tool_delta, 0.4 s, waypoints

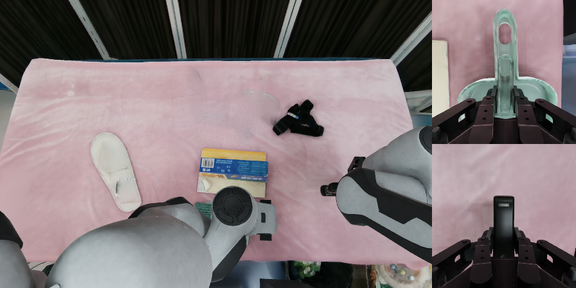R 356 731 158, 0 100 -1, -3 -1 -100, 26. L 59 802 70, 11 99 -1, -6 -1 -100, 18. Camera 834, -1 93 37, 100 1 0

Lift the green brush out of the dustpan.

R435510497500500500474 L488497425500501500482
